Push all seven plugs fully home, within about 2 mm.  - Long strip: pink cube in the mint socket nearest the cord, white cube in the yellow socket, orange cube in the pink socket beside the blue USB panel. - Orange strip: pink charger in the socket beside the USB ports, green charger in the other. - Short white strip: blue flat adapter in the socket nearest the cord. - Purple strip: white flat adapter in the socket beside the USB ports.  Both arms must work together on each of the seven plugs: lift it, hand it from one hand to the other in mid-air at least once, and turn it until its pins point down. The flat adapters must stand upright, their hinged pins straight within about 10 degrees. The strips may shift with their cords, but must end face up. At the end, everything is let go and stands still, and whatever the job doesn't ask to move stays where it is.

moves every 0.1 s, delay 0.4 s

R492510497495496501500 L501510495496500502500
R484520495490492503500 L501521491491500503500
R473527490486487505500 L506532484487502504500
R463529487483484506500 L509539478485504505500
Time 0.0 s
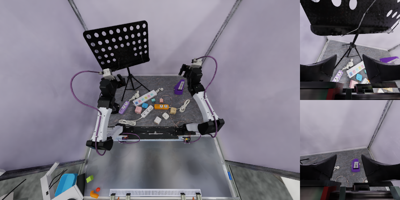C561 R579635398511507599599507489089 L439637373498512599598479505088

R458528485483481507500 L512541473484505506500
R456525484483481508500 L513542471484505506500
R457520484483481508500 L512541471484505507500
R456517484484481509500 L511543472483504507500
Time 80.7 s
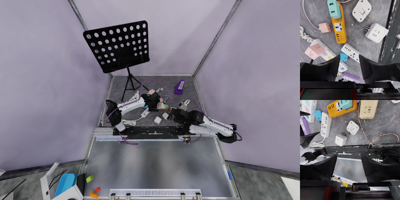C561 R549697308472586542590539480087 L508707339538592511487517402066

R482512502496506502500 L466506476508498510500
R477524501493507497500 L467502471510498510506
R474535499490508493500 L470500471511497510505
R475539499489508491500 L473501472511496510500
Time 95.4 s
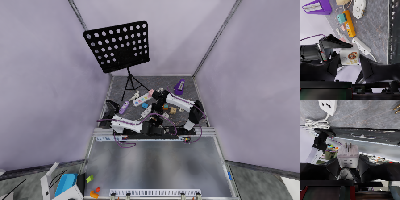C561 R509698313463586465592529475058 L510695312537564567463577448063

R503500498499499499519
R506501496498498498500
R511497497498498496500 L499498501
R516493498498498495500 L500498501
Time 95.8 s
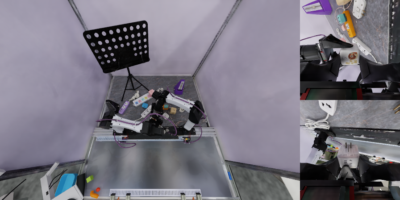C561 R509697313463586465592529475068 L510695312537564567462576447058

R518482507501500495500
R520474516504501495500
R525477525507504493500 L498499500500499500490
R530486529508506491500 L496501500499498501490
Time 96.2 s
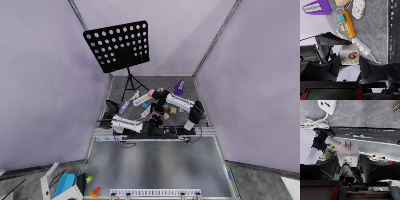C561 R509697313465586464593528475078 L510695312537565567462576447058

R534500532508509488500 L491499499497497500490
R534509534508510487500 L486498497494495498490
R532513532509511487500 L478498504489491495490
R530514529509511487500 L471498511484488491490
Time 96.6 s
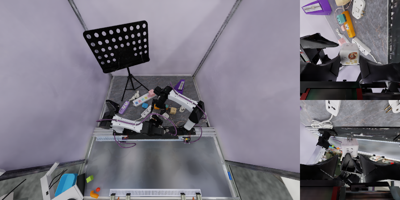C561 R512688319464588470592528473078 L510696312537565567462576447058

R528515523510511487506 L467498521481485489490
R526518519509512486505 L466502526480484489490
R525522514508513485506 L472507528479485491490
R524526512508515485500 L477511529479486491490
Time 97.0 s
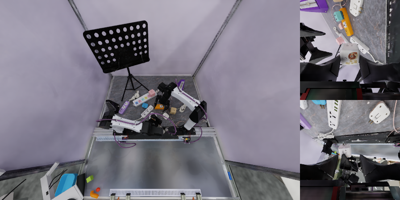C561 R521688329469593481591523465078 L506696313533568566464573442058

R523529512508515485500 L482511530479487491490
R521528511509515485500 L487510530479488490490
R516523510507512488500 L497505518485495491490
R514523508507512489500 L502502519485495490490
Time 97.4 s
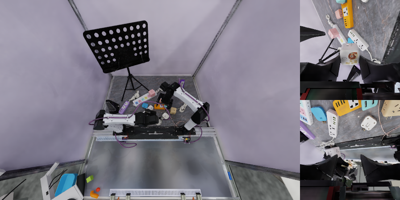C561 R527690333477597492589518458084 L496695324528575560486565425058

R514524506507512488500 L506500524485495489490
R512523504505509489500 L508498522488496489490
R513523503506510489500 L506497529488493489490
R513524503507511489500 L509496529487493488490
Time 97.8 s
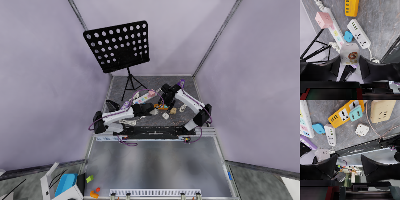C561 R532694335486599502585513448085 L487699335521584551504551414058

R513523501506510489500 L512494525489495488490
R512523499507511489500 L509496531488493489490
R512524499507512489500 L509497530487493489490
R512525499506511489500 L512496528488495489490
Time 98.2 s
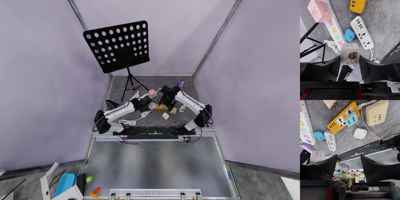C561 R534697336493599508581510442085 L484701344520588543517540410058

R511525496506511489500 L511497533488493490490
R509526495507511489500 L512497531488494490490
R509526493507510489500 L514496531488494490490
R508527492507509490500 L515497534490494490490
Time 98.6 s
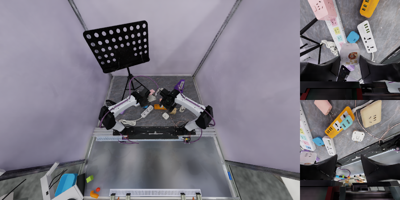C561 R536701334501599513576508436085 L483702355521591535531528409058

R507527493507509490500 L516498533491494490490
R506527492506508491500 L518497533492494490490
R506525493506507491500 L517496528493495491490
R509526495504506491500 L514502518494495491490
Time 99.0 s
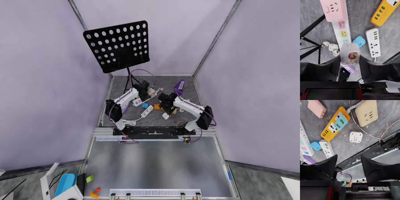C561 R536706331508598518572507431085 L484704368522593528541518411058

R511527496503504491500 L513506508494496492490
R513527496502503491500 L512509503494497492490
R513526496502502490500 L513509504495497492490
R512524497502501491500 L514506506497497491490
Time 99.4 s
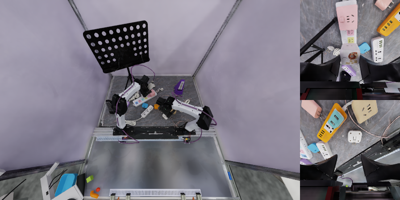C561 R534710327512597521569508428085 L486705380523594525548511413058

R512522498501501491500 L514500507499498491490
R514522499501501491500 L514498505499499492490
R515521499500501490500 L513500502499499493490
R516522499500500490500 L512502500499499493490
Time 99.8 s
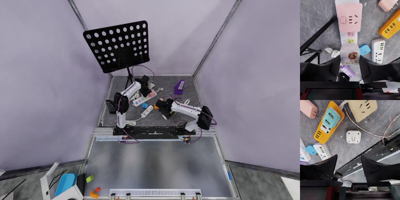C561 R535714326514596523567508426085 L486710381523595520551506414058

R517522498499500490500 L511503500499499493490
R517521498499500490500 L511503499498500494490
R515519499500500490500 L510502497498500494490
R514517500500500491500 L510501497498500494490
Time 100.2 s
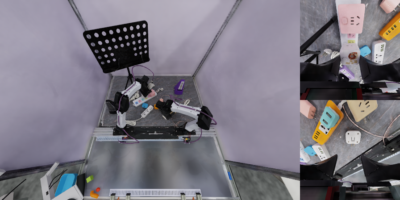C561 R535715325515596523566508426085 L486712382524595520553505415058

R514517500500500491500 L510500497498500494490
R514516500500500491500 L509500497498500494490
R514516499500500491500 L509500496497500494490
R513514499500500492500 L508501497498500495490
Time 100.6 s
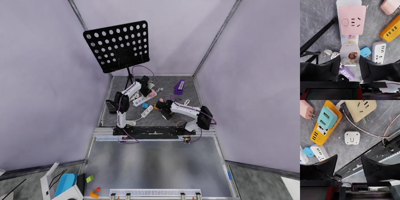C561 R536717325516596522566507426085 L487713383525595521553505415058

R508508500500500495500 L506500498498500497490
R503502501 L503500499
hold
hold
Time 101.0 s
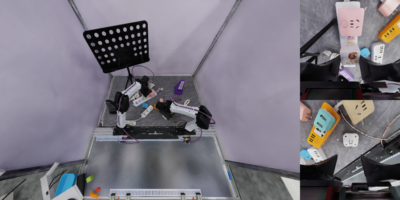C561 R538720324521595522567502426085 L488713383528594520553502415058

hold
hold
hold
hold
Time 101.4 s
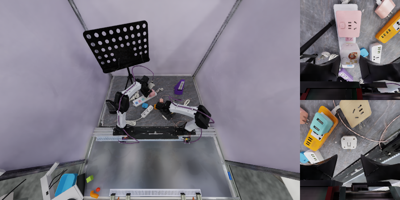C561 R539721325523595522567501426085 L489713382529594519553500415058

L500498501
L500498501
L500499502501500499490
L501501503
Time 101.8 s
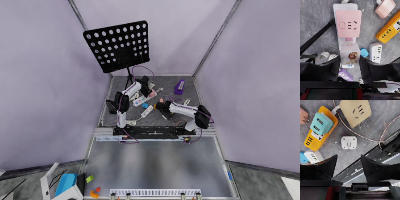C561 R539721325523595523567501426085 L489713382529594518553500415058

L501502503
L501504503
L501506503
L500508502
L499509500
L498510498499500500490
L498509498
L499506499
L499506499
L499506498
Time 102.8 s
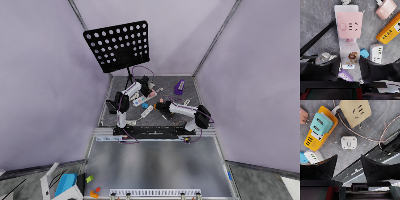C561 R539721325523595523567501426085 L489714383530594519554500416058

L499505498
L499505498
L500503499
hold
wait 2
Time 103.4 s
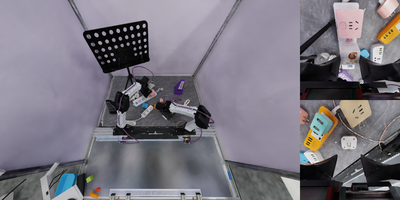C561 R539721325523595523567501426085 L489715382529594519554500416058

hold
hold
hold
L500503502501500499490
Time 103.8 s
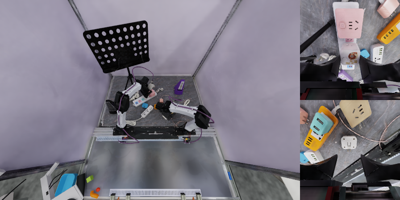C561 R539721325523595522567501426085 L489716382530594518554500416058

L501506504502500499490
L502506504
L501506502
L500507501500500500490
L499507499
L499507500
L499510499499500501490
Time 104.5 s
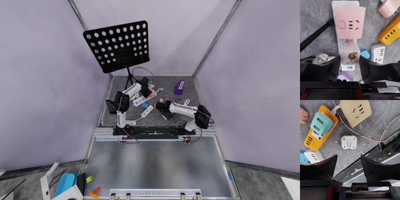C561 R539721325523595522567501426085 L489718382530593519554499416058

L497514497498500502490
L496516495497500503490
L496517495496500503490
L495520494495500504490
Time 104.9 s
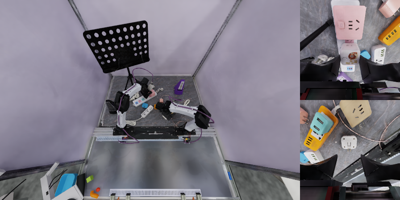C561 R539721325523595522567501426085 L489719382531593519554499416058

L494523492494500504490
L494524492494500504490
L493527490493500505490
L492531489492500506490
L492531489492500506490
L491534487491500507490
L490533486491500507490
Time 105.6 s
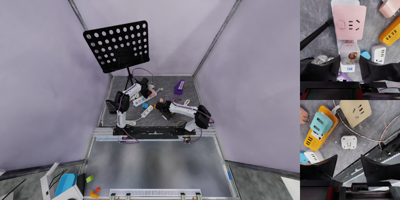C561 R539721325523595522567501426085 L489720382531593519554499416058

L490534486491500507490
L489537484490500508490
L488540483489500508490
L488542482489500509490
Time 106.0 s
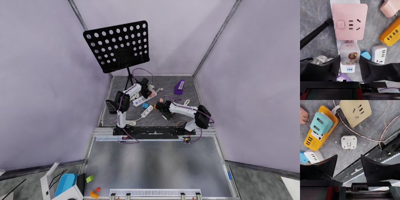C561 R539721325523595522567501426085 L489721382531593518554498416058

L487544481488500509490
L486547480487500510490
L500500500500500500490
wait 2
L500502499
R498503502501499501500 L500502499
R496506505502499502500 L500503499
R498511506502499502500 L500503499500500500531
R499516507 L500503499500500500531
R503520506 L498503495498500501525
R507524505 L496502492496500502500
R509525506 L496493491496500503500
R509524506 L495484490496500503500
R509522506 L497474493497500502500
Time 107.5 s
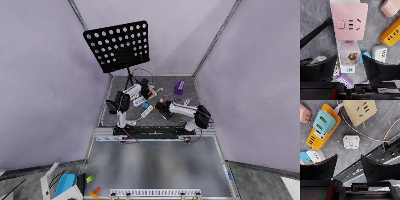C561 R537722326521595524567504426085 L489722382531593518554498416086

R509520505 L500467498
R508518504 L501465501
R507515503 L500472499
R508514502 L500477498501500500500
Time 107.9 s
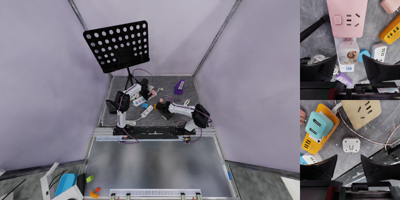C561 R539727327521595523567504426085 L488721380529594515554497416087

R509513501 L500480499
R510512501 L501480500
R510512501500499498500 L502477503503500499500
R509511501 L502478503503500499500
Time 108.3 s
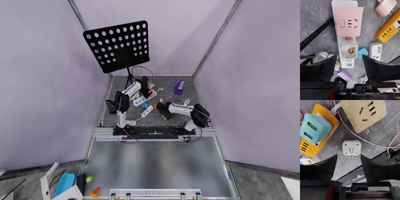C561 R539730328520595524567504426085 L488714381530594516554497416087

R509511500 L502481501
R511512499499500497500 L501483501
R512512499499500496500 L501485501
R512511499499500497500 L501487500
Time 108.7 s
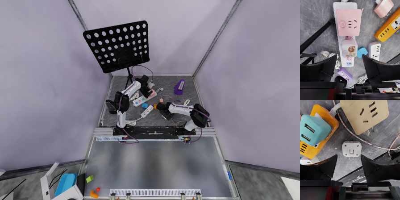C561 R539732328520595524567505426085 L488712382530594516554497416087

R511510499 L500488499
R510508499 L501488500
R509507499 L501490500
R509507499 L501492500
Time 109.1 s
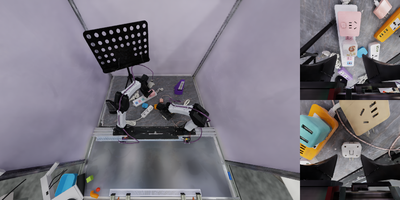C561 R540733328521595523567503426085 L489710382530594517554498416087

R508505500 L500496499
R504502502 L500497499
R500500503 L500497500
R500499502 L501497500
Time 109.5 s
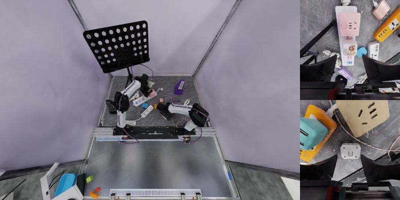C561 R541734328522595522567502426085 L489708383530594517554498416087

L500497500
L500497500
L499497501
L500497501
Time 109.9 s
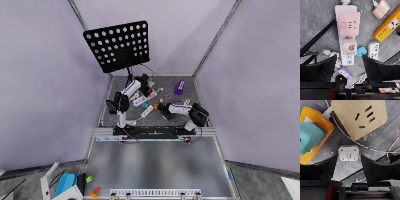C561 R542735328522595522567502426085 L489708382530594516554497416087

hold
hold
hold
hold
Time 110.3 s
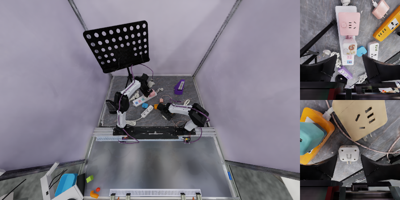C561 R543735328523595523567502426085 L489708382530594517554498416087

hold
hold
hold
R501500499500500499467 L500498493498500498500
R501500499499500499467 L499496485496499497500
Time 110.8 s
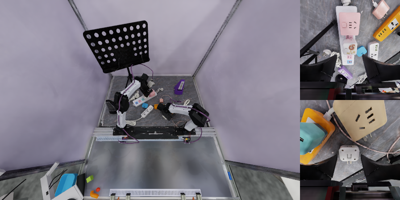C561 R542735328522595523567502426085 L488707382530594517554498416087

R500500499500500499475 L497490474494499496489
R500500499500500499488 L495487463492499495489
R504500496498500498488 L493488456489499495484
R508500493497501496488 L492490454488499495491
R509491493497501496490 L493492454487499495486
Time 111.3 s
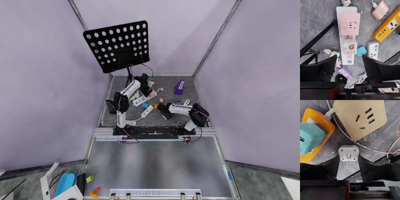C561 R543735328522595523567502426065 L488706382531593518555498416086

R508482493497500496490 L493493452487499495491
R505471497499500497490 L493493453486499495486
R498460504502500500490 L492492452486499495491
R492457511506498501490 L493491453486499495485
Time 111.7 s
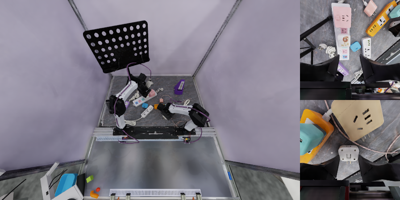C561 R544735328524595522567500426065 L486698373535592516556493417068

R491460512508496500490 L492493453486498495491
R484465510512490499490 L492493453486498495488
R475468509515486500490 L492493453486498495493
R468471508518482500490 L492492454486499495495
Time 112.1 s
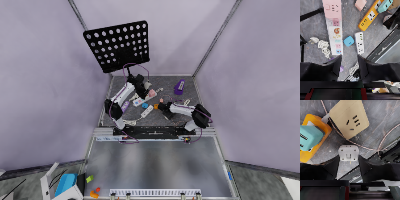C561 R545728327527594521567498426065 L484692362539591512557486419052

R466473510519480499490 L492492455485499495500
R467475511520480498490 L495492459487498494500
R466476513521480499490 L497493464488497494500
R463477514522480500490 L499500467489498495500
